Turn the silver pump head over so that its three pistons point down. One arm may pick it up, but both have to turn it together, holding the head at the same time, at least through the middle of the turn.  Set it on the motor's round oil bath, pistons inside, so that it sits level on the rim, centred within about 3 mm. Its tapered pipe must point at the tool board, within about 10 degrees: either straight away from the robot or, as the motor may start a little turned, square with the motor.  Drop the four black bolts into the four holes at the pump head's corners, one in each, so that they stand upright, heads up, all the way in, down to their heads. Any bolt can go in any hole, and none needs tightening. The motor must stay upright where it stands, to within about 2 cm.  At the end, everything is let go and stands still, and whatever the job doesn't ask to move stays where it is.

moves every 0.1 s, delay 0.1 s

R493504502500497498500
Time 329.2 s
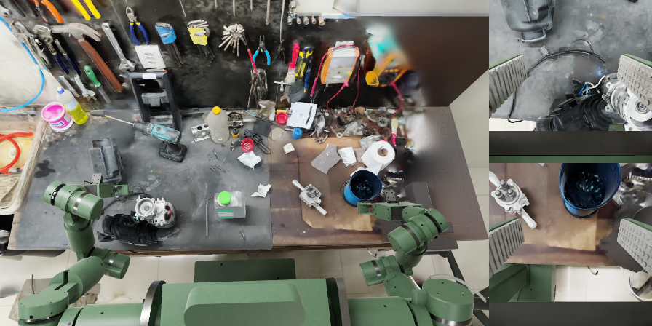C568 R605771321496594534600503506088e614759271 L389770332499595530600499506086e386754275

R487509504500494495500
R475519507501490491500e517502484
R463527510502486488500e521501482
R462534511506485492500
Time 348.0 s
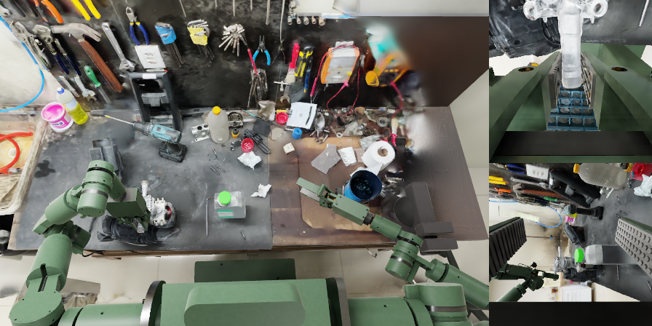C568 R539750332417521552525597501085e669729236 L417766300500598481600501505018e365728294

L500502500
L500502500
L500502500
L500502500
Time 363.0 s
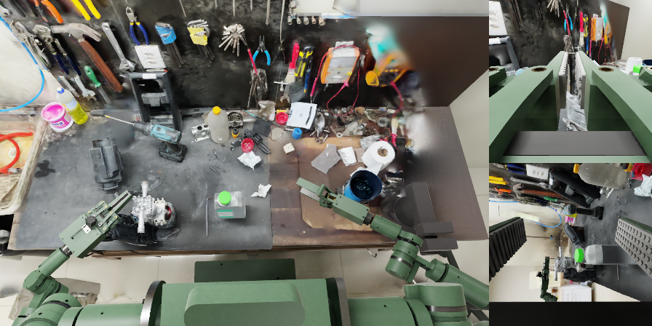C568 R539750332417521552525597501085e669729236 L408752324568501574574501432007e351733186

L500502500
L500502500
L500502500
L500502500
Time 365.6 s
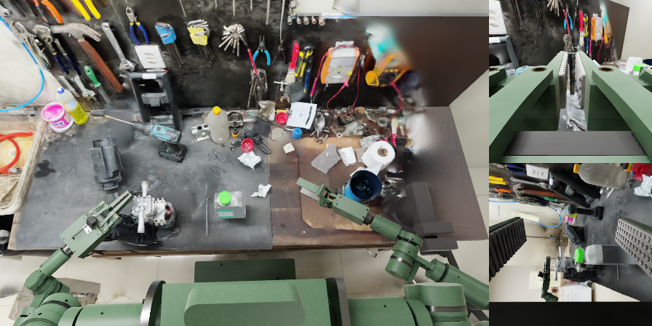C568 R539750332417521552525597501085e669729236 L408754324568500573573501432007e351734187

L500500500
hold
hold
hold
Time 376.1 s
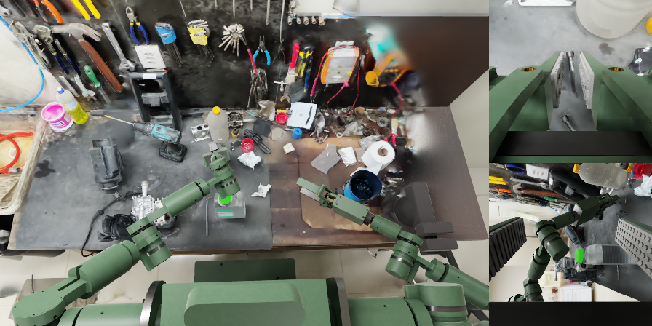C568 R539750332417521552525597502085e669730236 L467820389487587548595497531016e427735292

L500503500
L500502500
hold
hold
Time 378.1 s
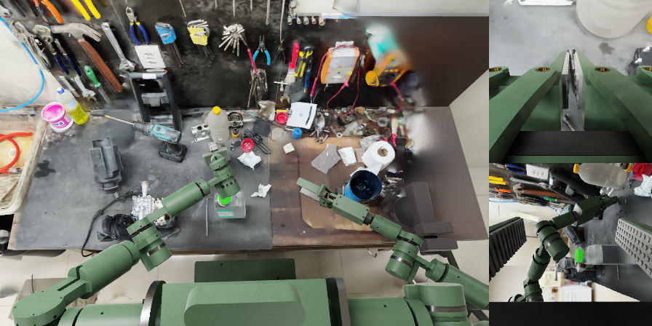C568 R539750332417521552525597502085e669730236 L467819389487586548595497532004e428735292

L492475471499495512495
L491478462499497513495
L487485456498498513495
L479498459496506503495e478539472
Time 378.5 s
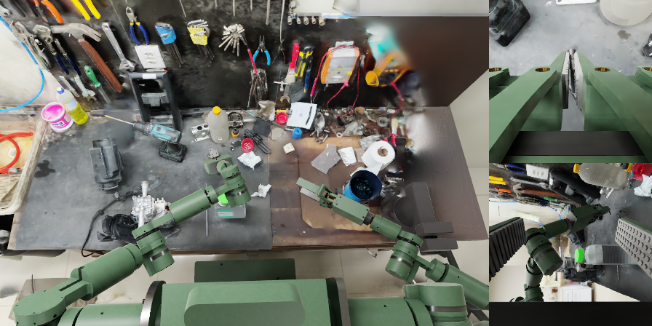C568 R539750332417521552525597502085e669730236 L463811378472584546592511536004e430736289

L473509465493515493495e449555464
L468520469492517488495
L472521476493517486495
L481520486496510492495
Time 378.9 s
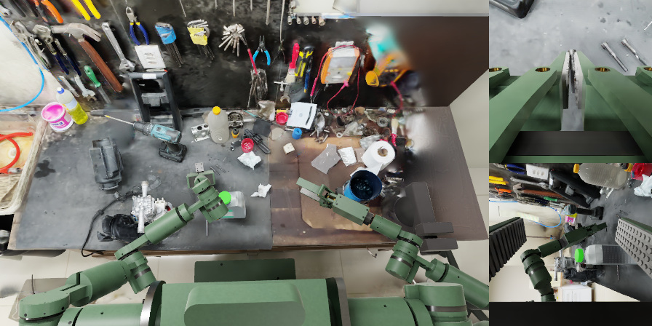C568 R539750332417521552525597502085e669730236 L453814361489590542599506515004e412755276

L491517495499503497495
L498511498
L499507499e504503493
L500503500500500500514e506502495
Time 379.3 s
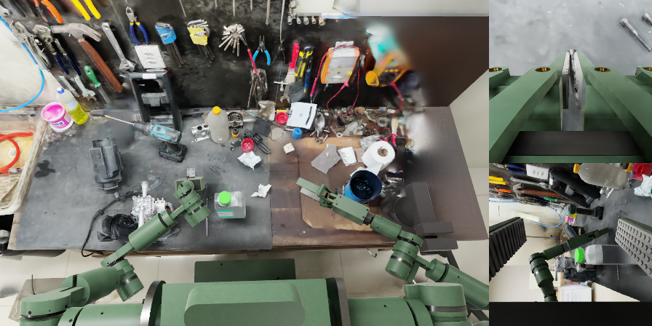C568 R539750332417521552525597502085e669730236 L449820359496591541600501509004e403759270

L500501499500500500514
L500500500500500500513
L500501500500500500505
hold
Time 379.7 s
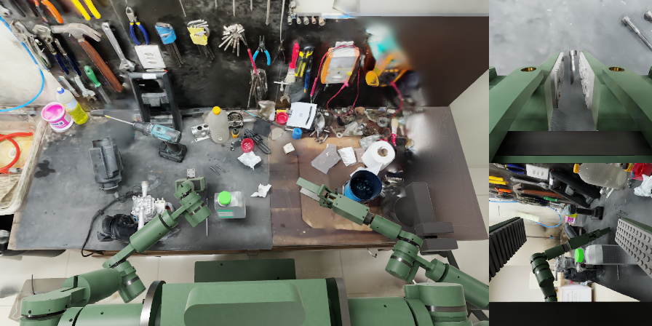C568 R539750332417521552525597502085e669730236 L449820359496591541600500509016e404759270

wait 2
L500495501495500500500
L500491503491499500500
L501493507487498499500
L500499507483497498500
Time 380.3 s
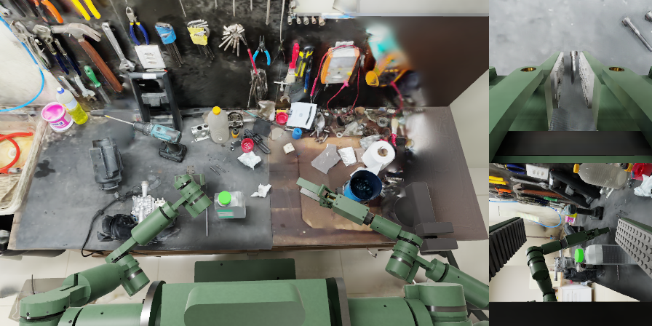C568 R539750332417521552525597502085e669730236 L449819359496595531599501510016e407755275

L500500508482497498500
L500500508483498498500
L501499507491498499500
L501500504497499500500
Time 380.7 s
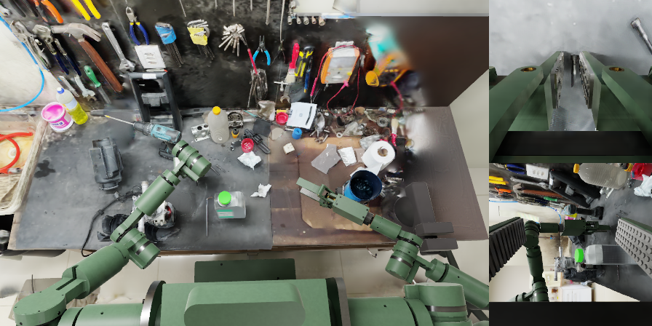C568 R539750332417521552525597502085e669730236 L449820361498600507599501514016e413743290

L500501500
hold
hold
hold
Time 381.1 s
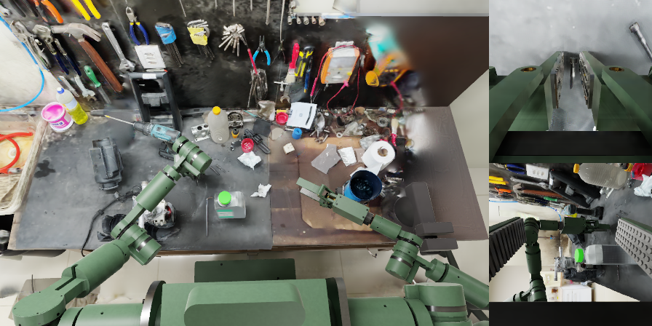C568 R539750332417521552525597502085e669730236 L449820362498600505599501514016e414740292

hold
L500501501
L500502501500501500500
L501502500500502500500
L501503500
L500503500500502500500
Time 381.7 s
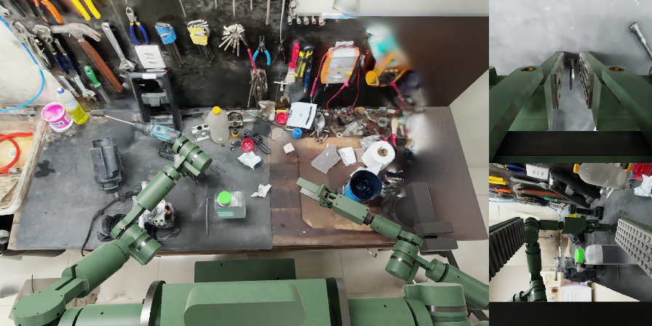C568 R539750332417521552525597502085e669730236 L449821362499600505599501513016e414740292

L500503500
L500503500500501500500
L501502500500502500500
L500502500
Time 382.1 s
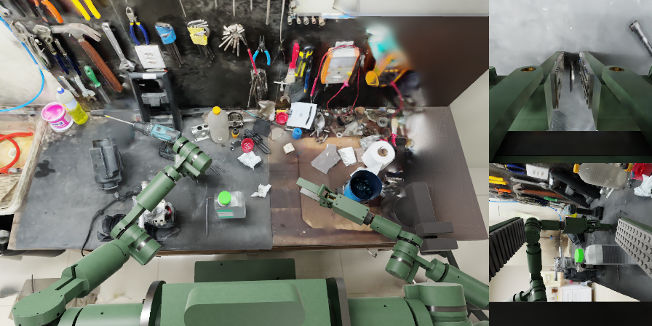C568 R539750332417521552525597502085e669730236 L449822362499600505599501511016e414740292

hold
L500502500
hold
hold
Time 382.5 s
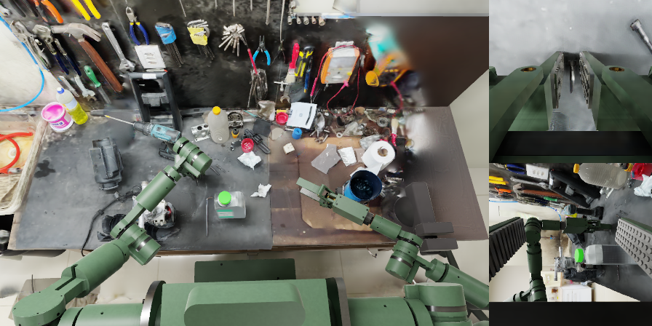C568 R539750332417521552525597502085e669730236 L449822362499600505600501509016e414740292

L500501500
hold
L500502500
hold
L500500500
hold
L500499500
L500499499
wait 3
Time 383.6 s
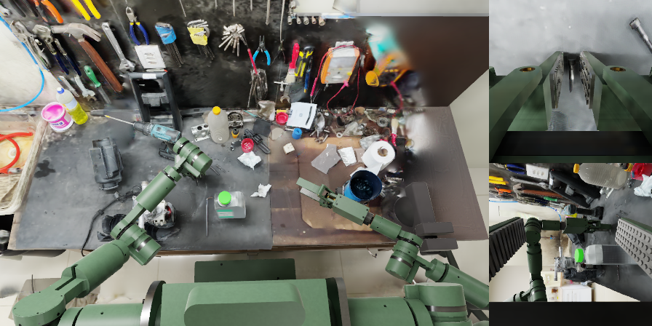C568 R539750332417521552525597502085e669730236 L449822362499600505600501509017e414740292

L499500501
L499501501
L500501501500500500482
L500500500500500500482
L500500500500500500490
L500500500500500500493
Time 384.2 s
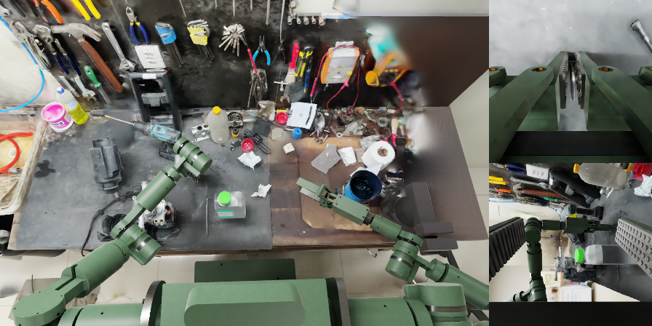C568 R539750332417521552525597502085e669730236 L449822362499600505600501509007e414740292

L500500500500500500493
L500500500500500500493
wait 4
L500493500
L500486501
L498470505501502498492
L497457507502504496492
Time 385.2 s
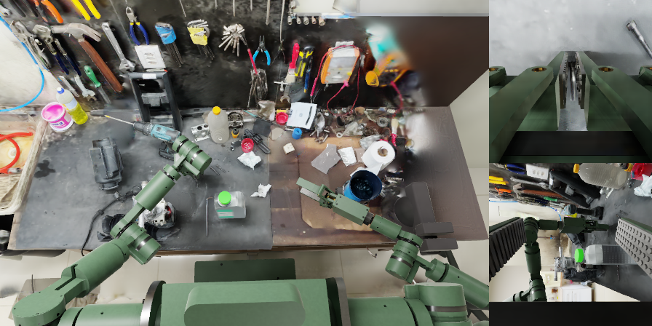C568 R539750332417521552525597502085e669730236 L449818362499600505600500508007e413740292

L492452512506511490492
L487450515509518485492
L481453506512517484492
L479455497515514484492
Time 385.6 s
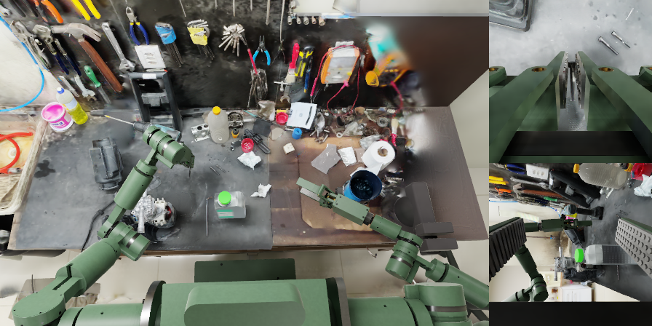C568 R539750332417521552525597502085e669730236 L445797367518597514598484488007e402742291

L478459487517511483492
L477461481518509483492
L476463476519508483492
L476464474520507483492
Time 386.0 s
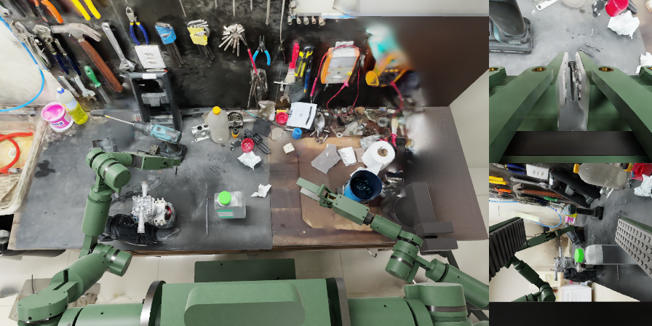C568 R539750332417521552525597502085e669730236 L436778361545583534588467465007e387754275

L476466471520505483492
L476466469519504483492e493519437
L476468467519504484492e502514438
L477467467521504484492
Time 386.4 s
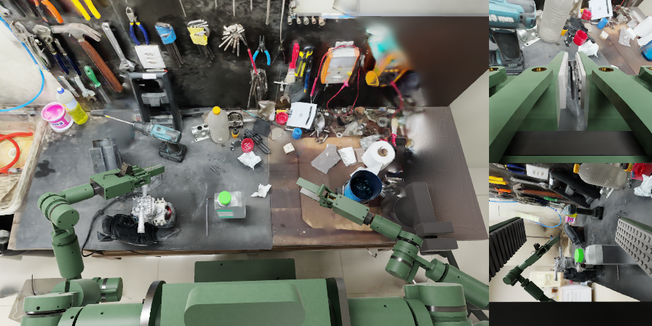C568 R539750332417521552525597502085e669730236 L428763350564559550576461448007e380763252

L479470464522503486492
L480472461522502487492
L487479457523499492492
L492486454524495497492
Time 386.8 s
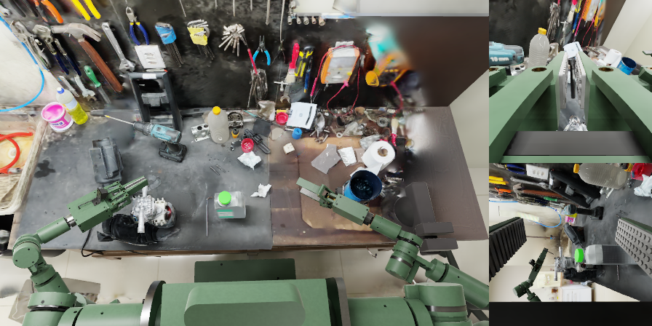C568 R539750332417521552525597502085e669730236 L420749334576524560565469430007e386765226

L501497453522492502492
L506506456520489506492e581476451
L505512473512493503492e556483477
L501516491504498499492
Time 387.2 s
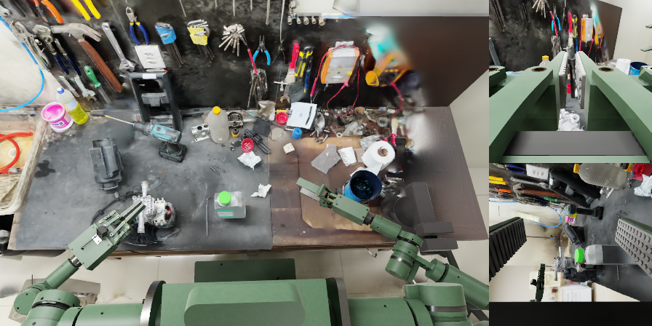C568 R539750332417521552525597502085e669730236 L421747314568503573573498432007e414759203

L500511498
L500506499
L500503500
hold
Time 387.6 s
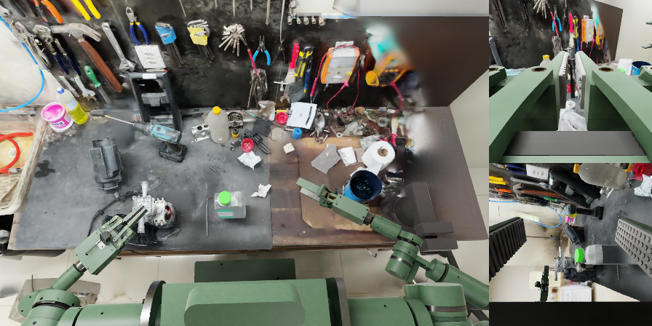C568 R539750332417521552525597502085e669730236 L421751312568500574574500432007e419758201

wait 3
L500501501
L499502502
hold
L500501501
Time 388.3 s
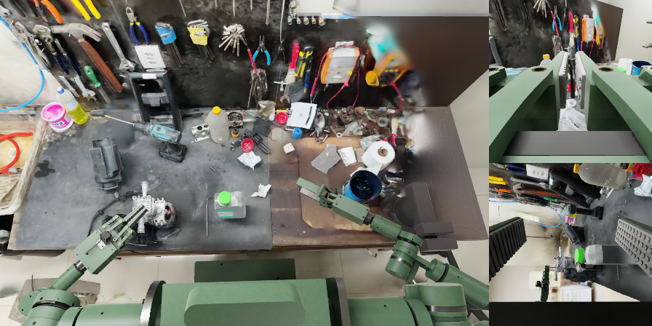C568 R539750332417521552525597502085e669730236 L421751313568500574574500432007e419758202

L500502500
hold
L500502500e505501506
L500502500e506501506
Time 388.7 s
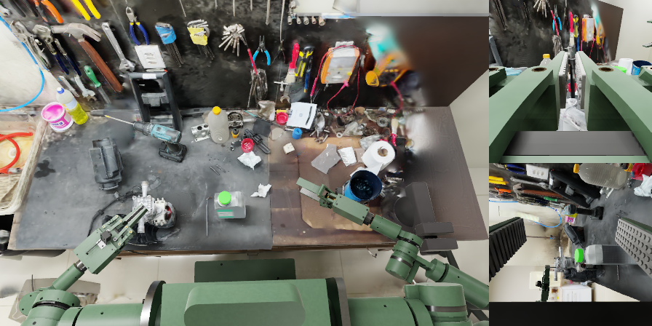C568 R539750332417521552525597502085e669730236 L421752313568500574574500432007e419758202

L500502501
L500500500
hold
hold
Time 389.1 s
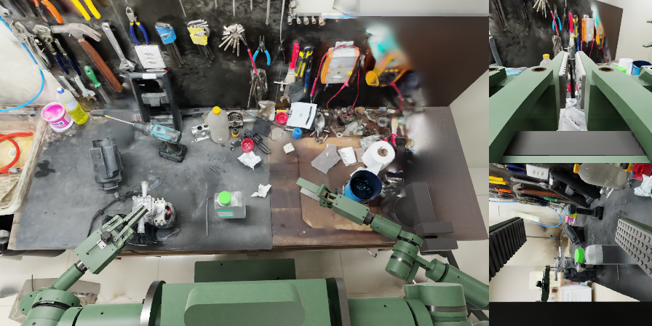C568 R539750332417521552525597502085e669730236 L421752313568500574574500432007e420758204

hold
hold
L500502500
L500502500
L500500500
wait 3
L500499500
L501498500
hold
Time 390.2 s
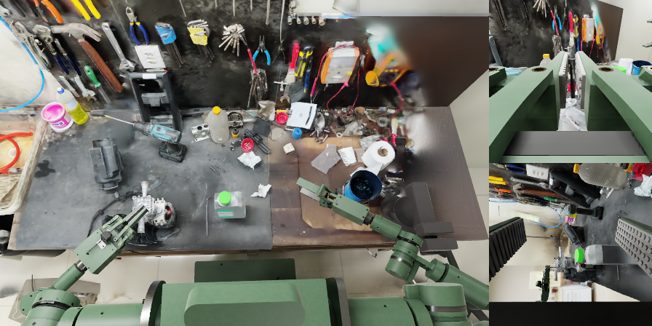C568 R539750332417521552525597502085e669730236 L421752313568500574574500432007e420758204

hold
L501501501
L501502501
L500501500
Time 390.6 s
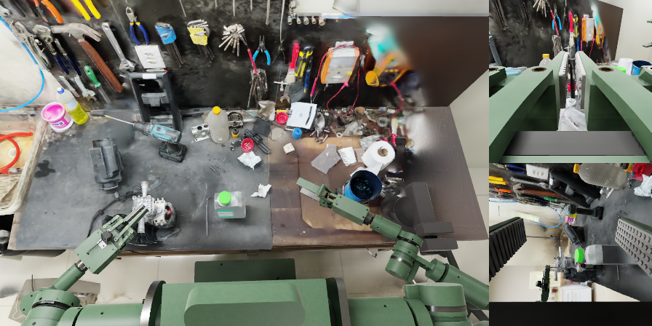C568 R539750332417521552525597502085e669730236 L421752313568500574574499432007e420758204

L500502500e505501506
L500502500e505501506
L499502500
L500502500
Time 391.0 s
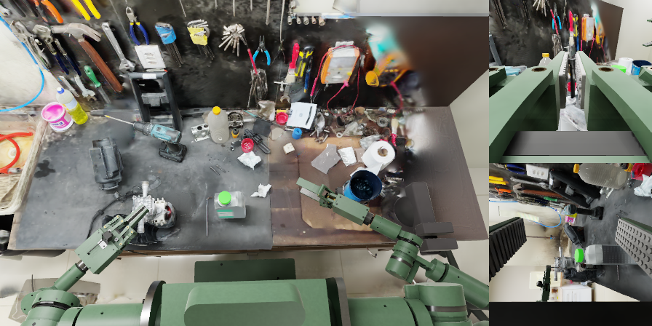C568 R539750332417521552525597502085e669730236 L421753313568500574574499432007e422759205

hold
L500502500
hold
L500500500501500500514
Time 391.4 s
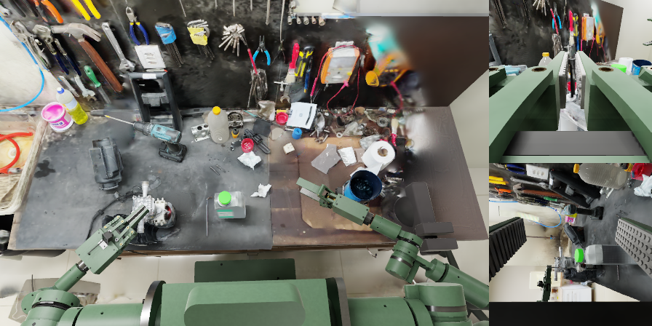C568 R539750332417521552525597502085e669730236 L421754313568500574574499432007e422759205

L500499500501500500510
L500500500501500500509
hold
hold
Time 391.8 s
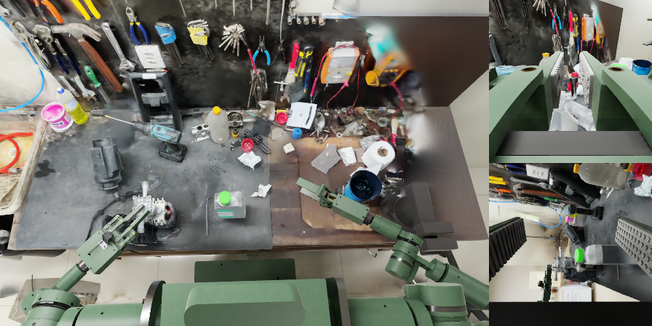C568 R539750332417521552525597502085e669730236 L421754313568500574574500432016e422759205

hold
hold
hold
hold
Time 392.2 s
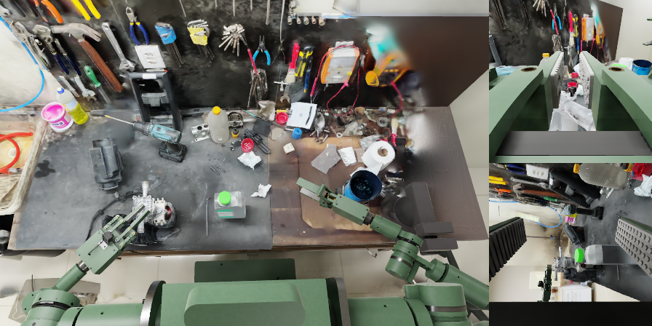C568 R539750332417521552525597502085e669730236 L421754313568500574574500432016e421759205

hold
L498496498
L495492496
L492495517488501500500
L490498539477501499500
L490499550475502500500
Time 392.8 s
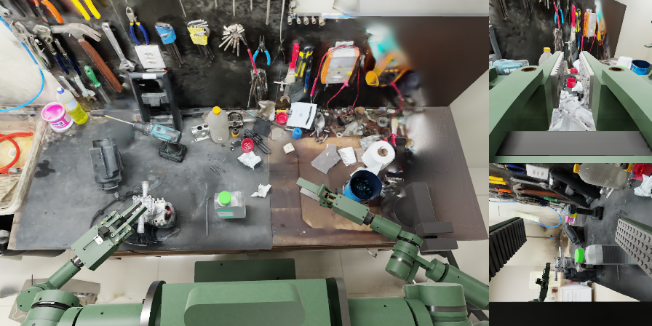C568 R539750332417521552525597502085e669730236 L419753317568508573573490433016e414761210

L491502554474502500500e446516572
L497505553473499501500e458507576
L502506551473497502500
L512512543475494503500
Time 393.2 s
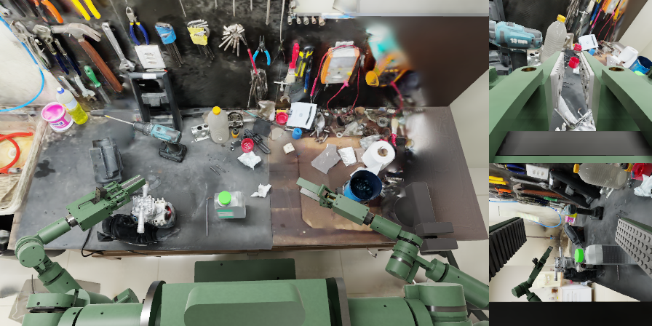C568 R539750332417521552525597502085e669730236 L416755339568536563573461444016e395766235

L521517538476490505500
L532522529477487506500
L538524523479485508500
L544527516481483509500e549492525
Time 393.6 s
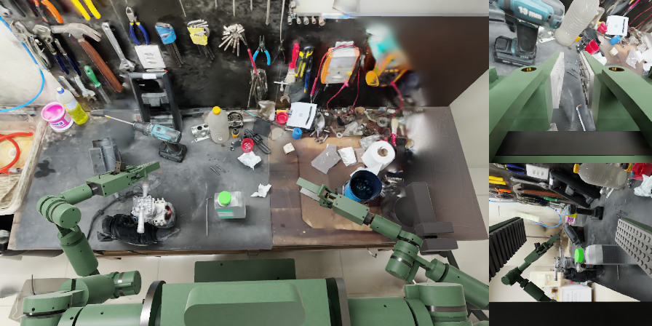C568 R539750332417521552525597502085e669730236 L423763353557560556581450470016e394764255

L547530513483482510500e555490519
L548532511484481510500
L546535511485480511500
L542539512487478512500
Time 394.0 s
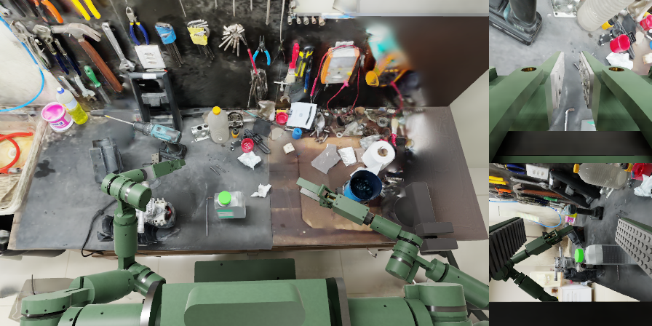C568 R539750332417521552525597502085e669730236 L443780361528583547591461514016e417759265

L539541512489477512500
L535544511492477513500e528479517
L532546511494477514500e523473525
L524546510496481513500
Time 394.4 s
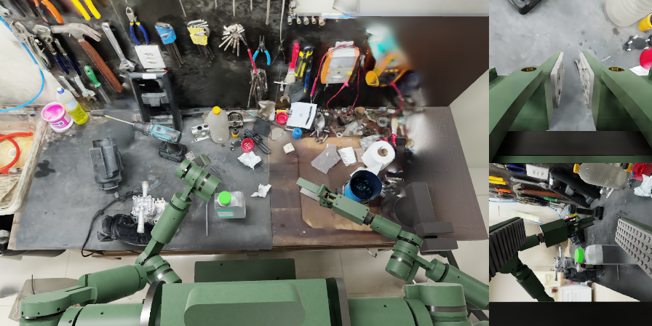C568 R539750332417521552525597502085e669730236 L459799366497593538584482551016e432750272

L519543509497484510500
L510533505498491505500
L503521502e494494513
L500515500e488501510
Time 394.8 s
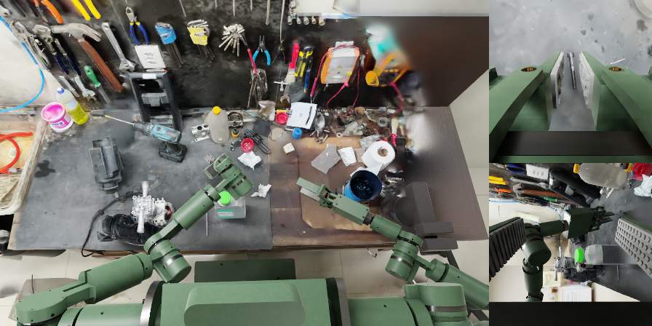C568 R539750332417521552525597502085e669730236 L466815369480593532574493567016e439738281

L498509501
L499504501
hold
hold
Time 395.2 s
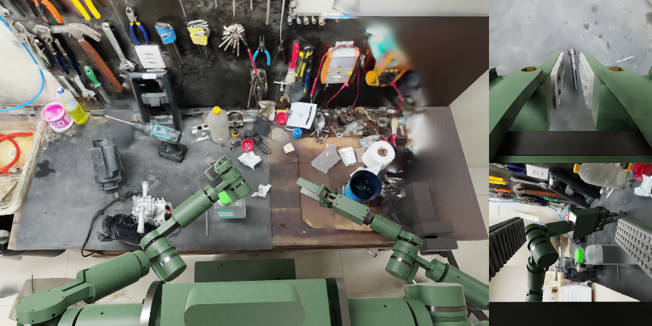C568 R539750332417521552525597502085e669730236 L466819369480593532574494567016e436739283

hold
L500501500
L500502500
L500502500
L500502500
L500503501e492499508
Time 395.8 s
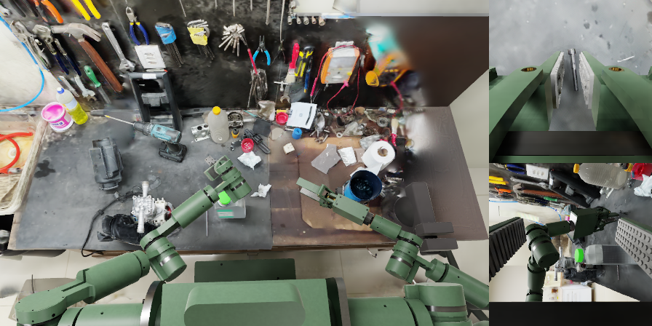C568 R539750332417521552525597502085e669730236 L466819370480593532574494567016e436739283

L500502501e491498509
L498501502
hold
L500502500
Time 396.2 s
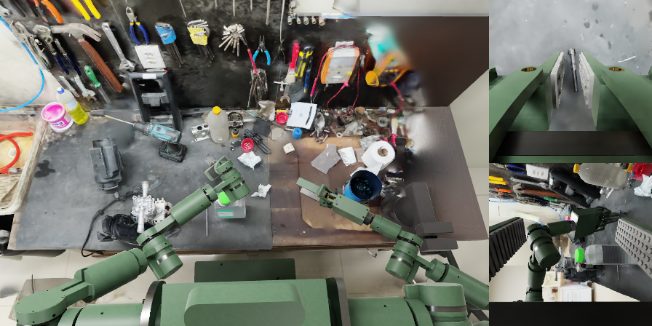C568 R539750332417521552525597502085e669730236 L466820370480593532574494567016e434738285

L500503500
L500503501e494498506
Le493497508
hold
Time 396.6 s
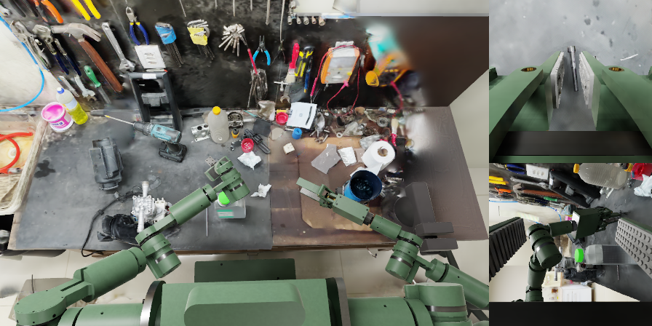C568 R539750332417521552525597502085e669730236 L466821370480593531574494567016e433738286

L500501500
L500501500500500500483
L500500500500500500483
L500500500500500500491
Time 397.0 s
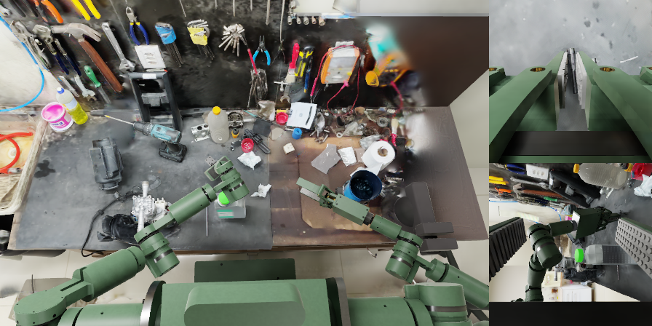C568 R539750332417521552525597502085e669730236 L466821370480593532574494567006e432738287

L500501500500500500495
L500501500500500500495
L500500500500500500495
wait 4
L500494498
L500487497
L491481486502506503495
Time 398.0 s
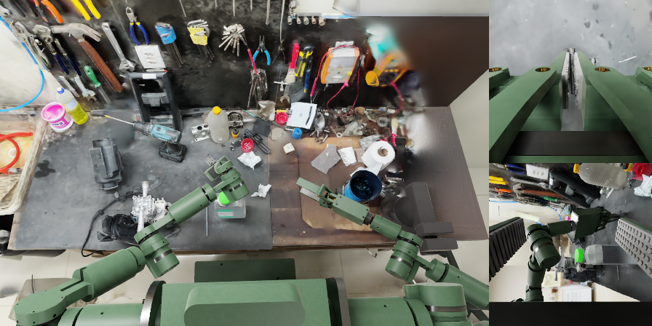C568 R539750332417521552525597502085e669730236 L466819370479593532574494567004e431739286

L482478475504511505495
L475485467503516505495
L471489465502521505496
L475500480497524503496
